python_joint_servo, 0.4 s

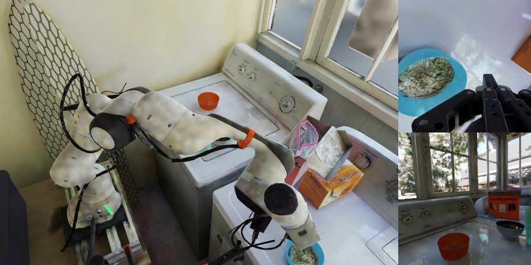R joints -41 30 -11 -88 40 130 -17, 558 -533 109, 50 4 -86, 71 55 44, 0. Camera 90 -729 899, 33 63 -70, 89 -46 0
arm.servo_j([-0.714, 0.516, -0.186, -1.533, 0.694, 2.275, -0.296])
arm.gripper.move(0.000)

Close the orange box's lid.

arm.servo_j([-0.784, 0.476, -0.070, -1.596, 0.817, 2.308, -0.746])
